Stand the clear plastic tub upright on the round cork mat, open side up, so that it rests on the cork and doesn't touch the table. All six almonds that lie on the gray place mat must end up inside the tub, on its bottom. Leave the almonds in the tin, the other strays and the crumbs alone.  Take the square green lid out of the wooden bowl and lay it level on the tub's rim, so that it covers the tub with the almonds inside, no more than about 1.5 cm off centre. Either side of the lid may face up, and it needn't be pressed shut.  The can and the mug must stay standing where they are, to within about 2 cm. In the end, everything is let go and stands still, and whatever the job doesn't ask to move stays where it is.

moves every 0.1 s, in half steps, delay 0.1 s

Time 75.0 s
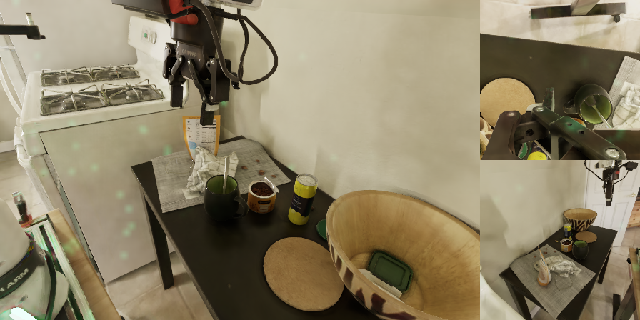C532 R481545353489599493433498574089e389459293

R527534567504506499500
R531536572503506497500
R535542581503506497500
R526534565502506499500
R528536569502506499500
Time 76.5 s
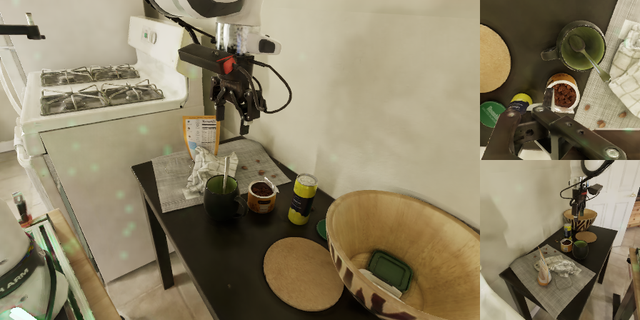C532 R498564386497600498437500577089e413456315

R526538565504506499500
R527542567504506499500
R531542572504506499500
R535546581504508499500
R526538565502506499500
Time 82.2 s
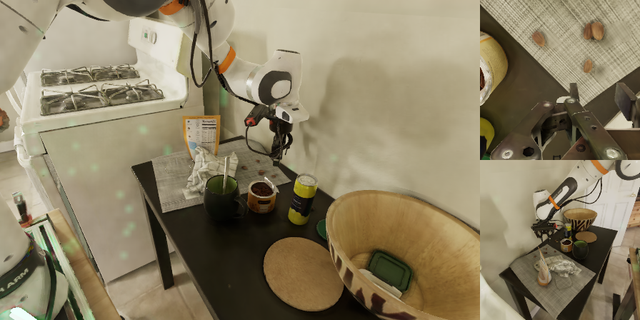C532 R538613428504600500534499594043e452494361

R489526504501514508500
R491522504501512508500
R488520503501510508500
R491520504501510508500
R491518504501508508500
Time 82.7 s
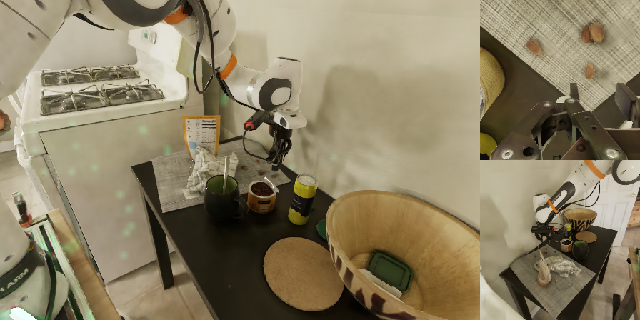C532 R538618428503600499542500591043e454497363

R491514504503506507500
R489508504503504507500
R489504504503504507500
R491502504502502506500
R491502504502502506500
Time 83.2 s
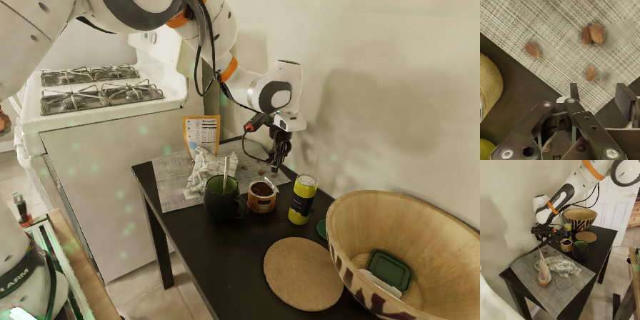C532 R538619429502600499543500590043e454498363

R492502501
R492502501
R496502500
hold
hold
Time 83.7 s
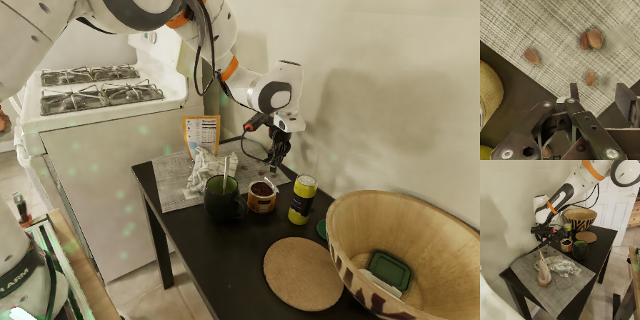C532 R537620429500600500545500589043e454498363

hold
hold
hold
hold
hold
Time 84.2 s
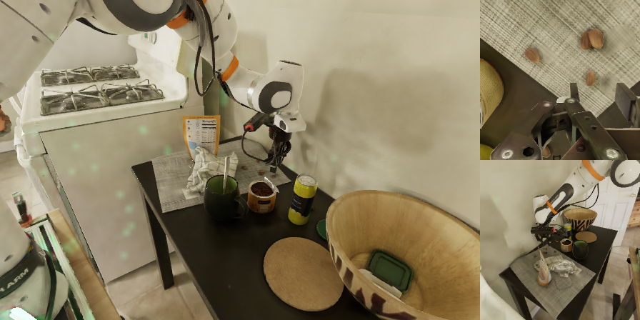C532 R537620429500600500544500590043e454499364

R497512499
R496522500
R495530498
R496524501
R500522504
R503518507
R505514507
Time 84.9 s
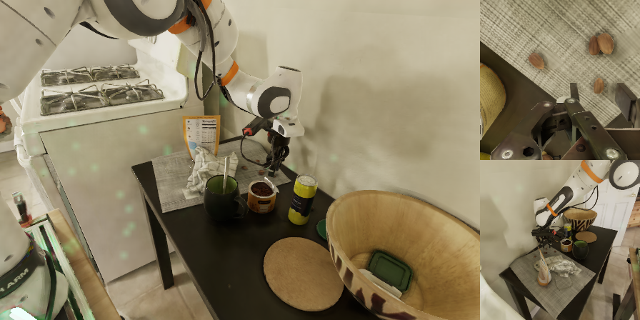C532 R535624428498600498544502590043e454500364

R506514509
R506518509
R506520509
R506518509
R506512510
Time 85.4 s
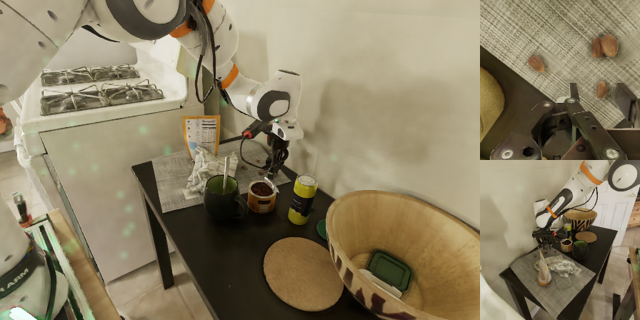C532 R535627428498600498544503590043e455501365

R506506510
R506502510
R506502510
R506502509
R503504507
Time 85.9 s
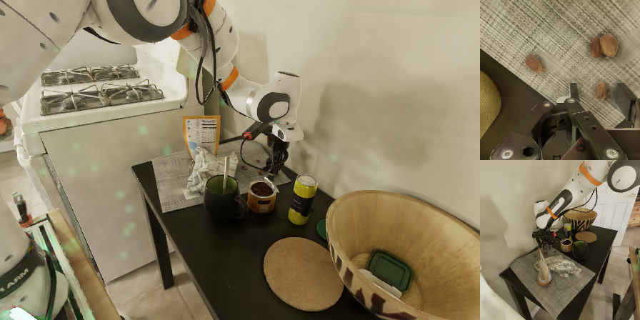C532 R536627428499600499544501590043e455502365

R500504504
R497502503
hold
hold
hold
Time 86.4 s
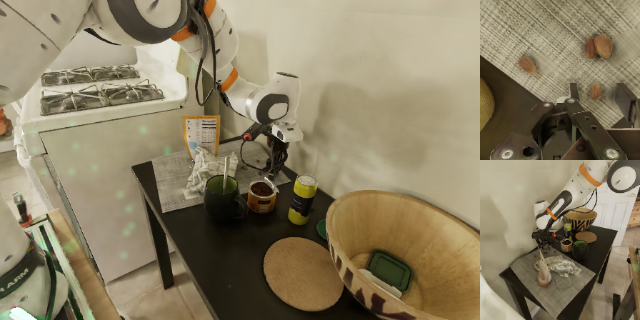C532 R536628429500600500543500590043e455502365

R499498496
R499498496
R499498496
hold
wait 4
R497496499500500500460
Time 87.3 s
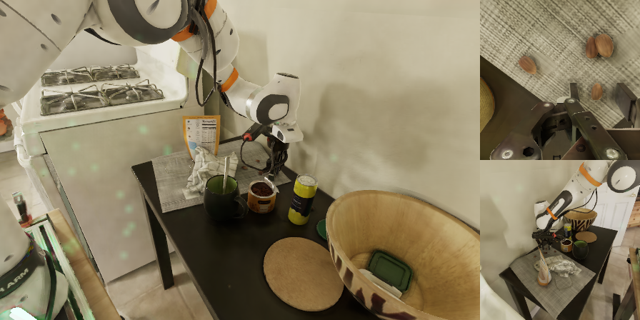C532 R536628429500600500544500590043e455502365

R499496498500500500460
R499496498500500500460
R499498498500500500468
R499498498500500500478
R499500498498500501488
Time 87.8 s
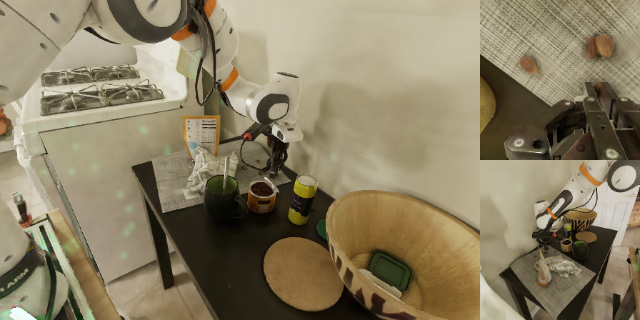C532 R536628429500600500544500590009e455501365

R500472500500500500491
R500444500500500500491
R470418495500490500491
R439404488499480498491
R409418478497474499491
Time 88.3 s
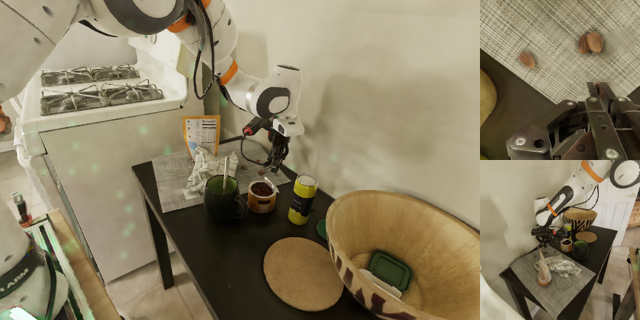C532 R535619430501600503541497591010e452496363

R394436474497472497491
R392454473498470494491
R425474474498478494491
R428478471498478494491
R429478473500476494491
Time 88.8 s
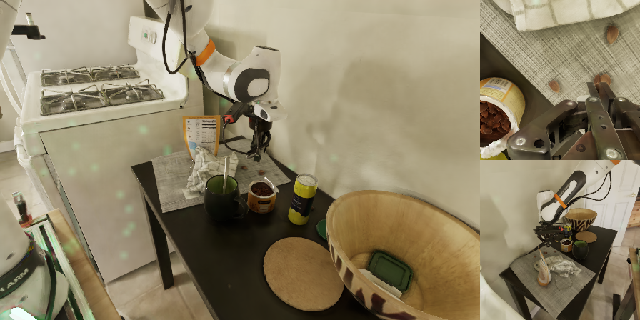C532 R518610428501600504528496596010e443482357

R420476472499474492491
R440480479500480494491
R436476481500478494491
R433476479501476493491
R424474477501474491491
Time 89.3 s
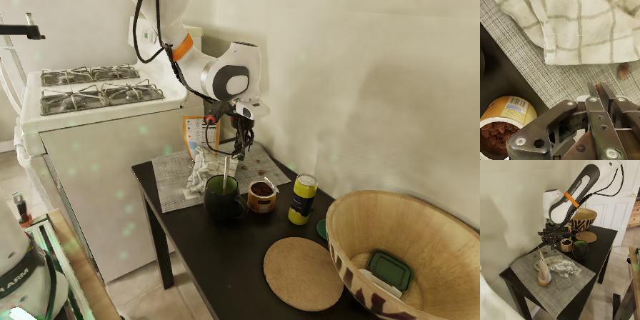C532 R505608426502600505516495599009e437475352

R445478481500480494491
R441478481501480493491
R439476482501478493491
R427476480501474491491
R446478485501480493491
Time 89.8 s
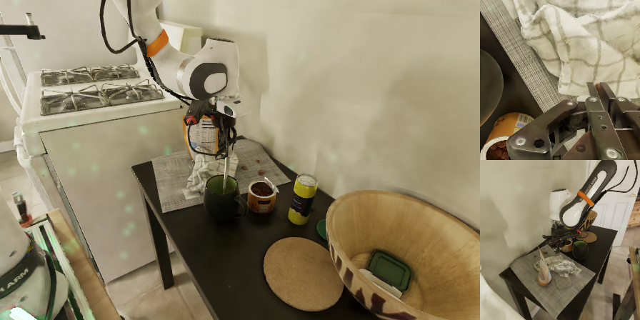C532 R491606423503600507503493600009e431469347

R443478486501480493491
R440480485503478492491
R429480485503474492491
R449482491501480493491
R444484495501480493491
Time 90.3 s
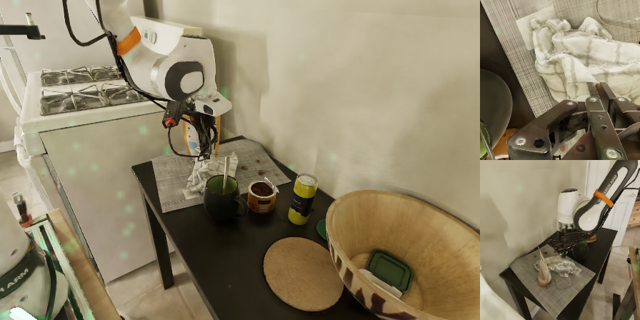C532 R476605419504600508489492599009e425464341

R440486501503478492491
R428488503503476492491
R429494527507474491491
R436496550509474490491
R444500570511474491491
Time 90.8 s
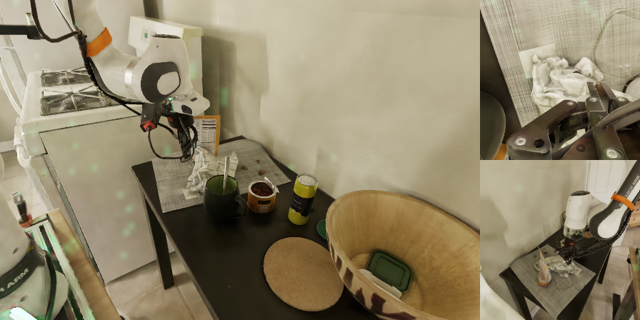C532 R460605420506599512473490596009e420462337

R468500558508482493491
R485520564506484493491
R496542571506486493491
R498558581508486493491
R501574573506490493492
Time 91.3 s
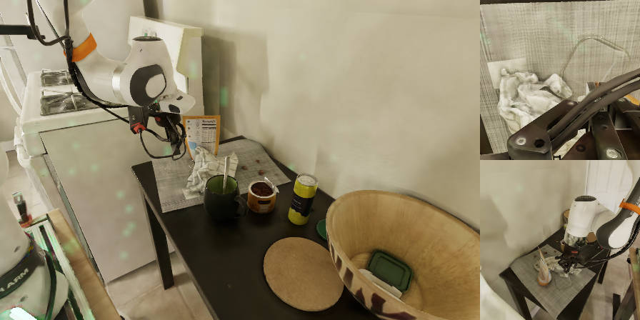C532 R452607427507598518463486592004e419463341

R504578559503494497500
R511574543
R500500500500500500500
R500500500
R501486504
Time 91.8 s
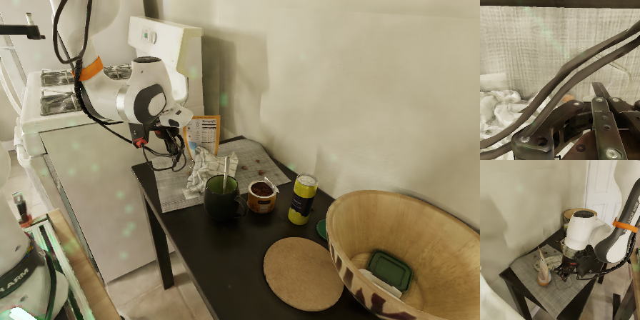C532 R449617430507598519459485590000e422468350

R507490506
R511492511
R513492512
R514492514
R514492514
R514492514
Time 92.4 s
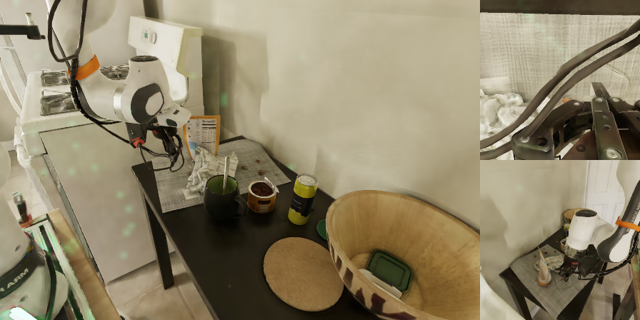C532 R448616430507598520459485590000e421467349

R513494512
R510498509
R506502504
R502504499
R501506497
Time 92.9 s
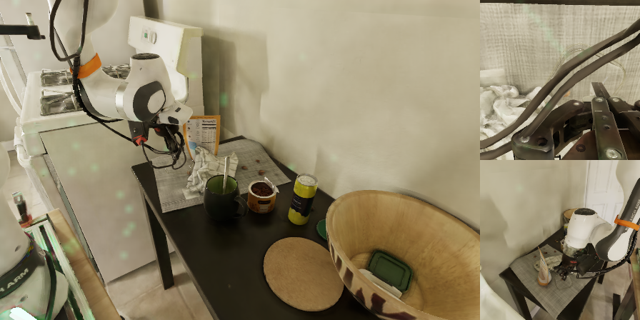C532 R450615431507598521459484590000e421467349

R501506497
R499506498
R499506498
R498504501
hold
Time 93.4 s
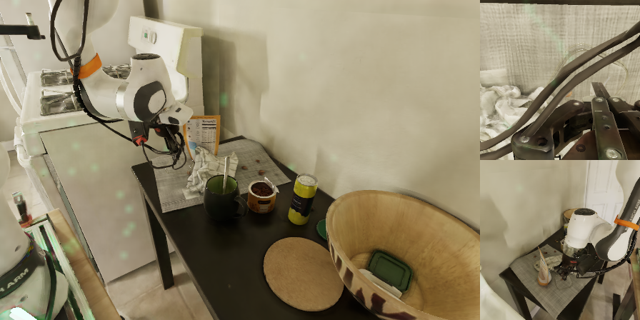C532 R450615431507598520459485590000e421467349

hold
hold
hold
hold
R498468501
R498436501
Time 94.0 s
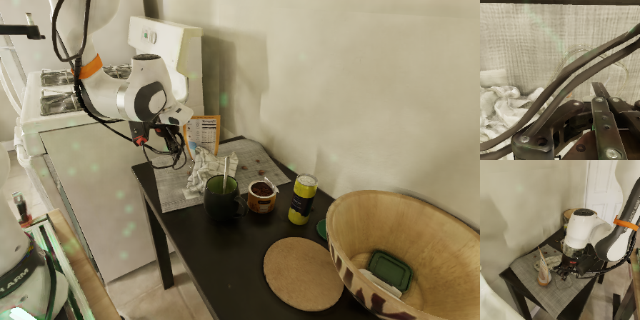C532 R450616431507598520459485590000e421467348

R524404490498506505500
R547380477496514510500
R569400468494518513514
R582428463495518515509
R584460462495516515507
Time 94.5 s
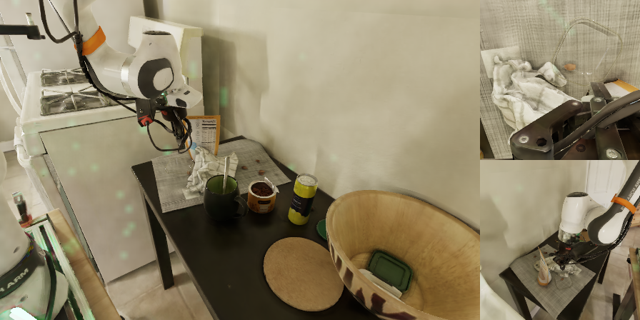C532 R460600429505599515469487594011e420463340

R562482473496510512500
R564492483496510512512
R569494489497512514514
R581496493495514515512
R571500499497510514500
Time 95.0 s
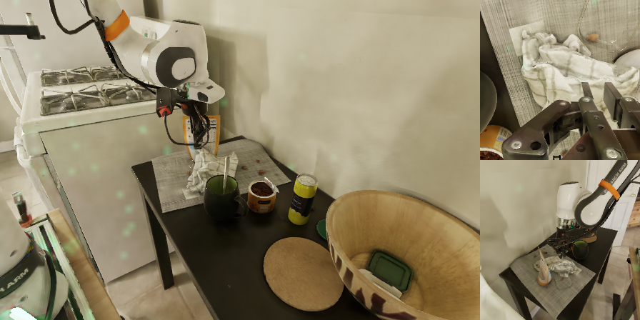C532 R474597423500600510480490597024e423462338

R575506509497512514515
R577512519498512516515
R586516526498514516513
R571516525499510513500
R571522536499512513505
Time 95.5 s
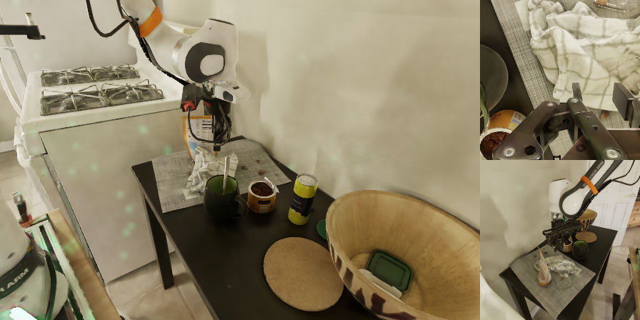C532 R489597423495600506491494599039e430467343

R569526548498512516505
R573530559499516518500
R562528553500514515500
R561536560500516515500
R557542566498518516500
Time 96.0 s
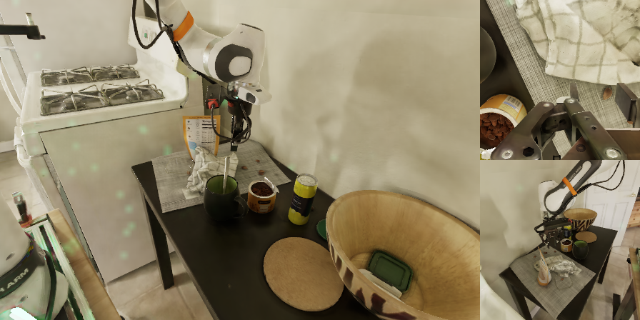C532 R500599429489599503498497600044e438474350

R557546572498520516500
R550542566500516515500
R537552554503512512500
R524554542504510511500
R513554533504508509500
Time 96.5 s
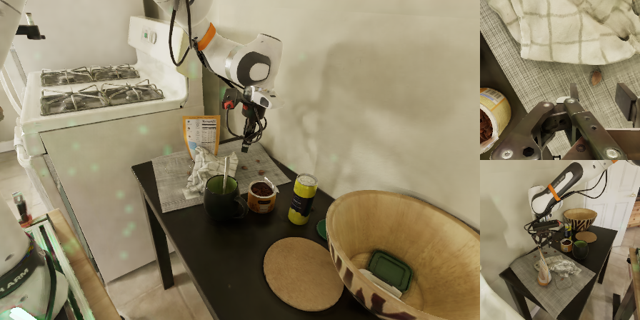C532 R510607437484599500507501600044e446486359

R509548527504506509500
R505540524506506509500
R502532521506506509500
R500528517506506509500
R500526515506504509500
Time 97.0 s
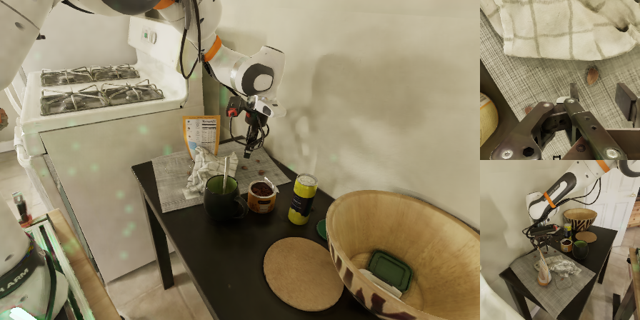C532 R512613439483599499509503600044e449492363

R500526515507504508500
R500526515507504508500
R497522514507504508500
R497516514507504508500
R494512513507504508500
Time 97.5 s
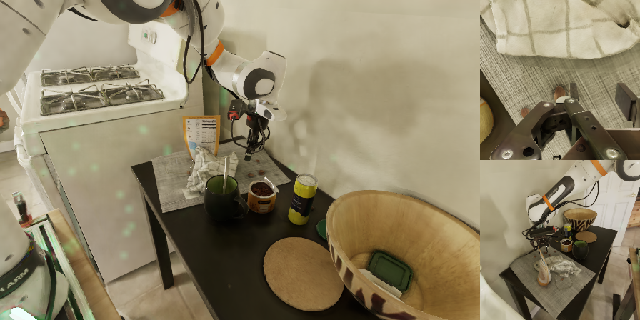C532 R513616440483598498510503599044e450495364

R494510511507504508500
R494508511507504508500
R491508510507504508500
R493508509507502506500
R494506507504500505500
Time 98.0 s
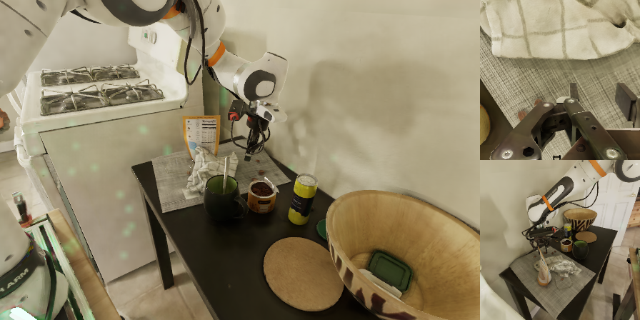C532 R512617441481598501512502599044e451496364

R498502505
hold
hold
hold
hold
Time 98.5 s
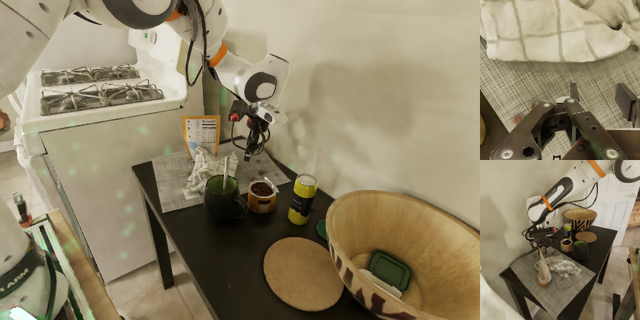C532 R512617442479598502512500599044e452496364

hold
R507498474497510493500
R515496446496522484500
R522490422493536477492
R524480404491544471492
R518484400490546470493
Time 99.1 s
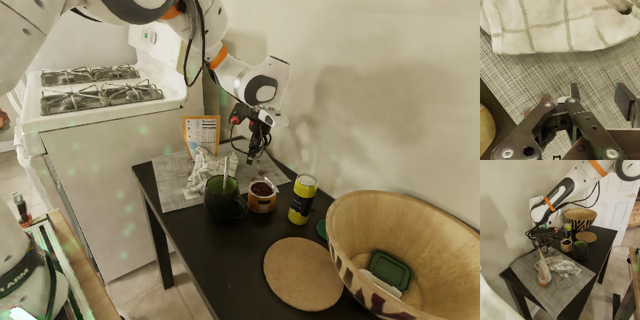C532 R516618435485599503524501597035e450493363

R511490405489546468500
R501494428491534473500
R493510451494520481500
R492520471497512486500
R495526478497506488500
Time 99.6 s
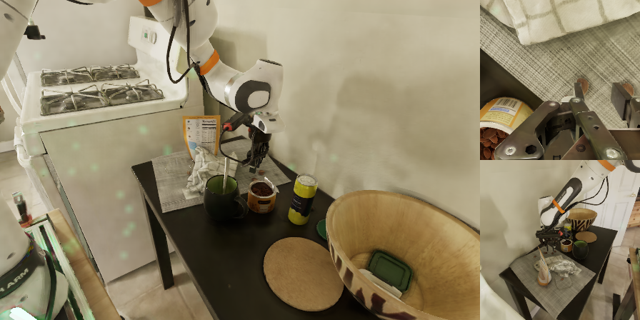C532 R518620426495600501541501591035e446488361

R500526483498504490500
R502526488498504490500
R504524494498504490500
R505520496498504490500
R504518499499504492500
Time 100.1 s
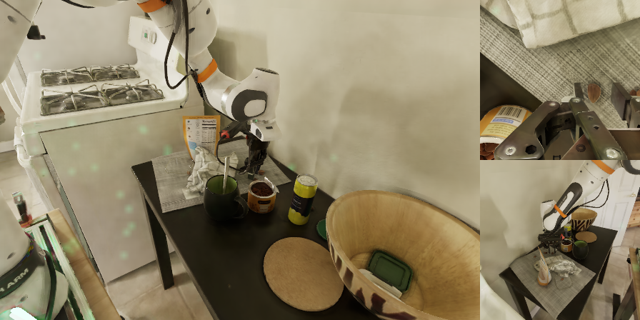C532 R517625423497600500542501591035e447489362

R504518499499504492500
R504516500499504492500
R505512502499504492500
R503506503499504492500
R504500505501504491500
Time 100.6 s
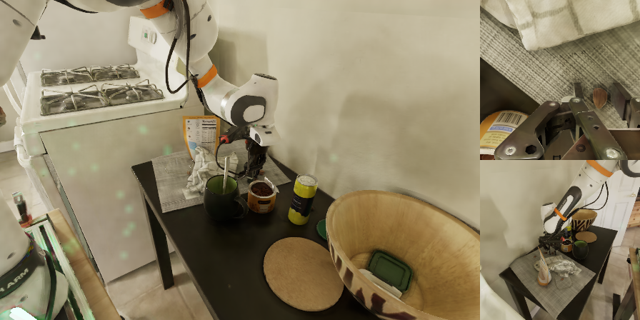C532 R517628423497600499542502591035e447491363

R506498504501502491500
R506498504501502493500
R503500503500502494500
R503500501500502494500
hold
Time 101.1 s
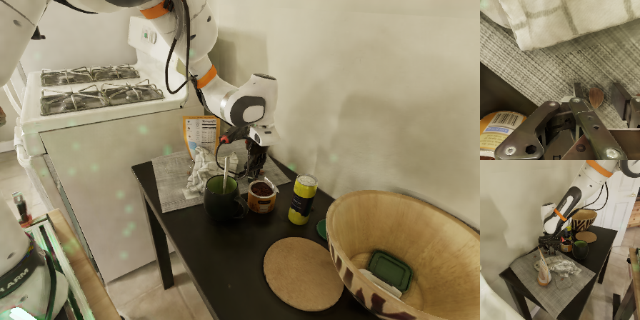C532 R518628424498600501543500590035e447491363

R500500496
R501498493
R503498490
R501498491
R500498494
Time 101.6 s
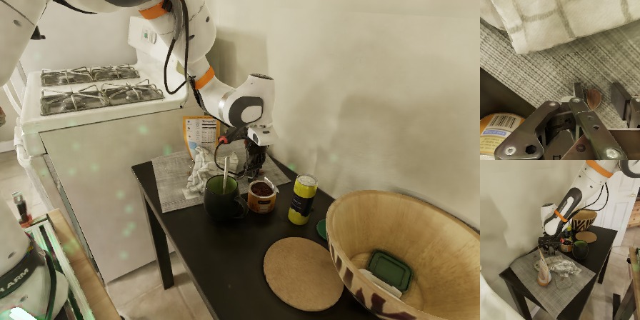C532 R518629424500600500543500590035e446491364

R498498494
R497498497
R497498497
R497498499
hold
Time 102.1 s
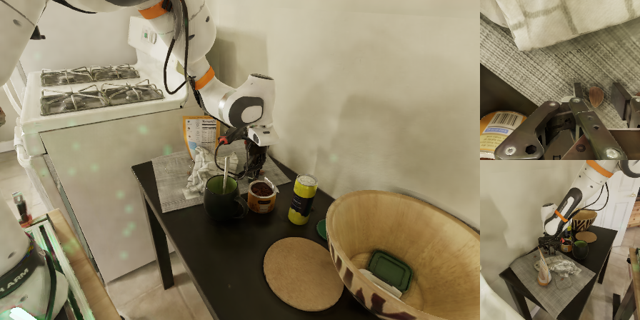C532 R518629423501600500543500590035e446491364

hold
hold
R498498501500500500465
R498498501500500500465
R498498501500500500468
R500500500498500501477
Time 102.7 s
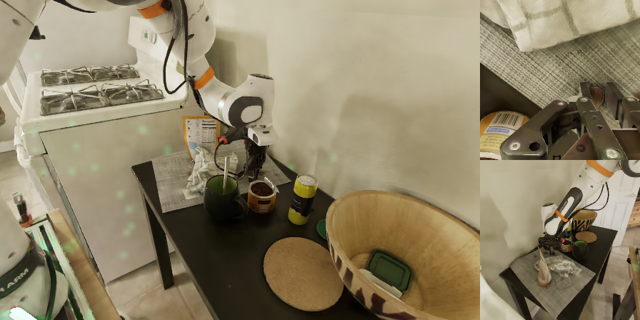C532 R518628423501600500543500590014e446490363

R500500500498500501486
R502500499498500501487
R500500500501502502487
hold
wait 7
R501468502
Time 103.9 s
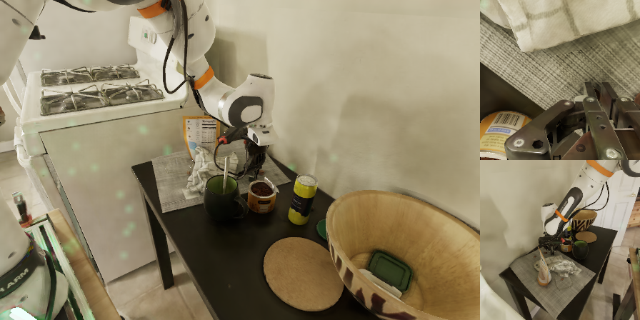C532 R518628423500600499543500590014e446489363

R499438503
R474404504502486499490
R448380504504470494490
R422392499503462492490
R402412492503460492490
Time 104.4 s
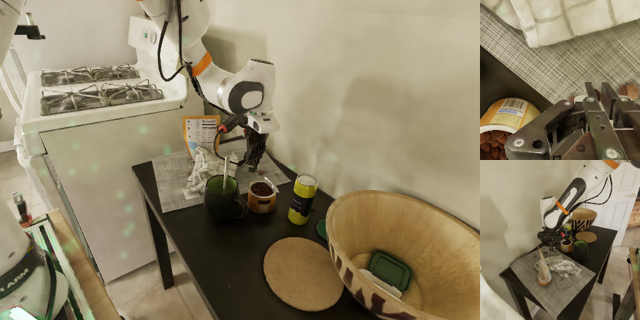C532 R514614425501600501536498593014e442483359

R395432486504460494490
R420456485504466494490
R424466488505466491490
R425470490506466489490
R413470492506464489490
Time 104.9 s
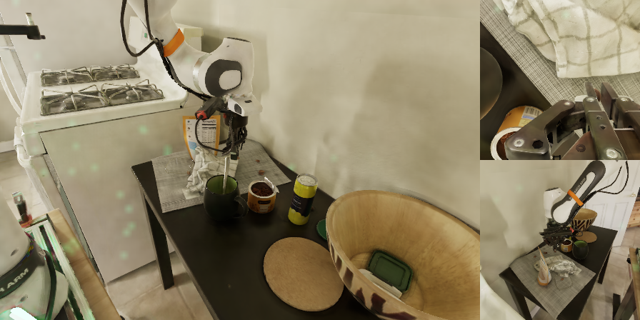C532 R498606423501600502519498598014e433472351

R427474495507468491490
R425476496509468490490
R422478493509466490490
R415480491509464490490
R429482494509468490490
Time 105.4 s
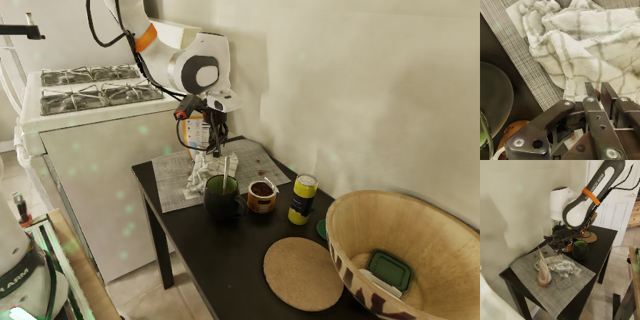C532 R484604422503600504504496600014e427466345

R425484496509468490490
R423488497511466489490
R413492498511462489490
R428492499509468490490
R432494519511468489490
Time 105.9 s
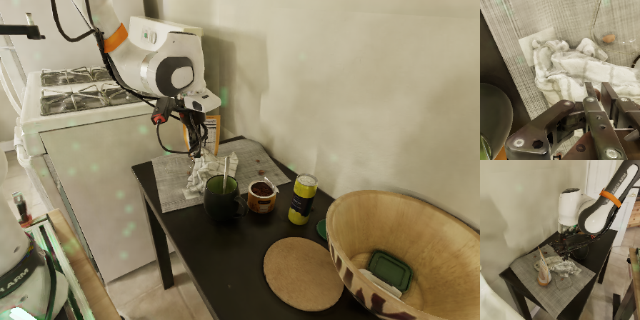C532 R467604420504600506485494599014e421463340

R436498539514466488490
R432502556516462487490
R448502547513470490490
R466522555513472490490
R486544562515472490490
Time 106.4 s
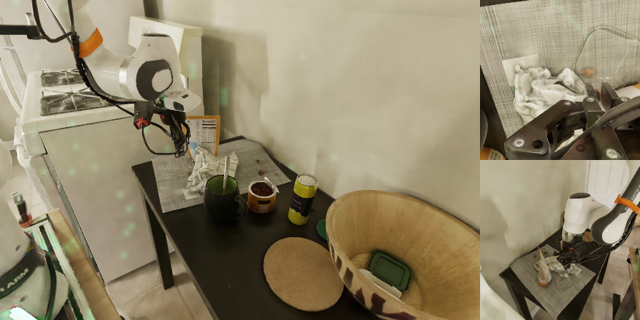C532 R455605425507599512470490595014e419463341

R495564573515472490490
R499556561511476491490
R504562548508482493490
R509558537507488495490
R510556530507490495490
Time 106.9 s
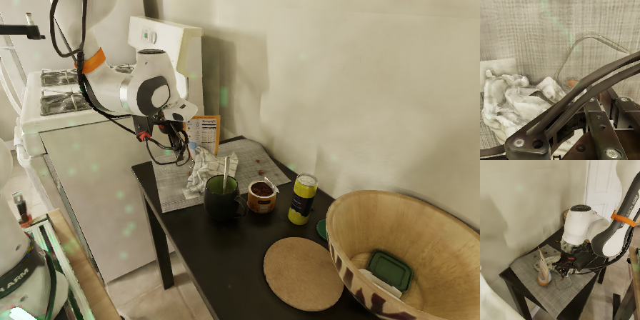C532 R454615430508598517461488591014e421467349

R511550528507492495490
R513542527507492495490
R512530525507492495490
R510520520503492497490
R508512514501492497490
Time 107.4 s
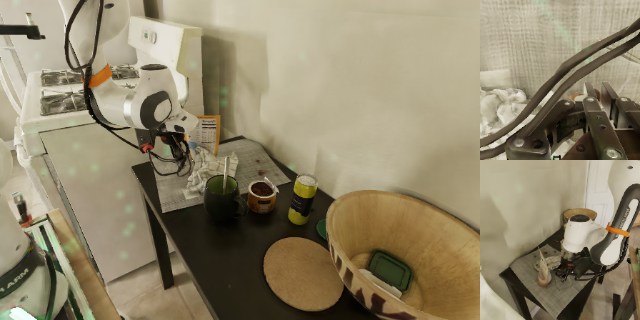C532 R454623430508598517461488591014e423471355

R508508510499492498490
R507508506497492499490
R504508500496492500490
R504508500496492500490
R505506507497492499490
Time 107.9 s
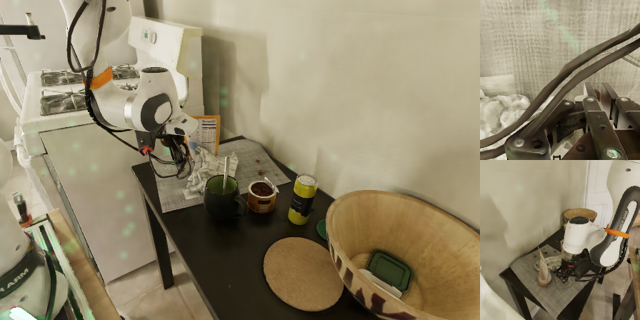C532 R453625428507599514460490591014e423472356

R506502510499494498490
R507502512501494497490
R508500514501494497490
R508500514501494497490
R507500512501494497490
R506502509
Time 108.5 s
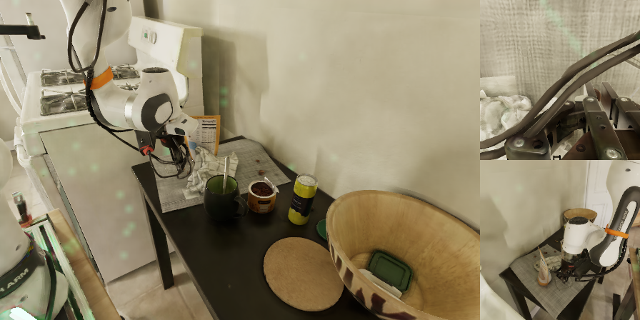C532 R453625429507599514459490591014e424472356

R504502505
R503502503
hold
hold
hold
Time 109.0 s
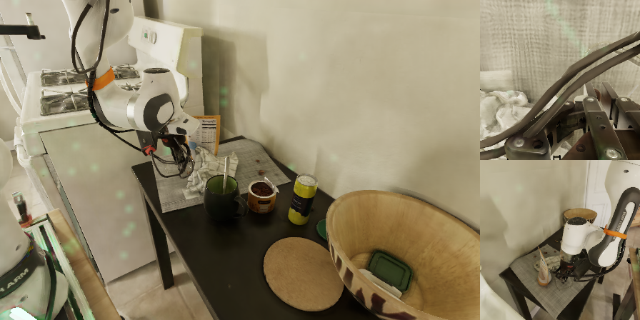C532 R454625430507599514458491590014e424473357

hold
R500498500500500500514
R500498500500500500507
R500498500500500500507
hold
R499468498
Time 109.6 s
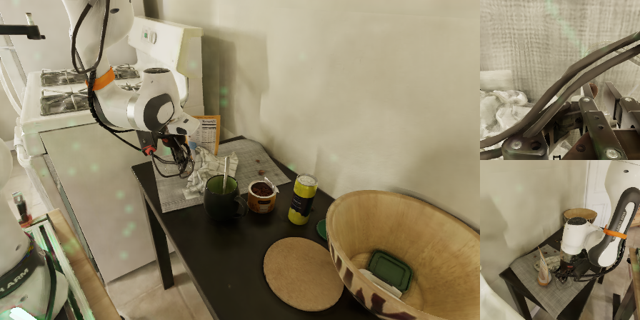C532 R454625430507599514458491590020e424472356

R499440498
R509402485501506502500
R520372468497512503500
R545368441496522506500
R565376415496530506500
